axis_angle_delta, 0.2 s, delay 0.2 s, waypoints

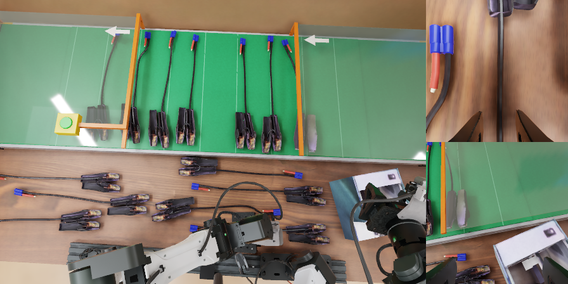R 193 -370 281, 75 -16 -64, -21 -98 0, 66. L 96 -137 27, 3 -50 -86, -100 -4 0, 26. Camera 145 3 858, 25 -1 -97, 3 -100 2

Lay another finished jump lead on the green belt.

right position: -0.1 -0.1 0.0; rotation: -0.73 -0.39 -0.57 0.4; gripper: 6.6
left position: 0.0 0.2 -0.8; rotation: 1.00 0.04 0.01 0.7; gripper: 2.6
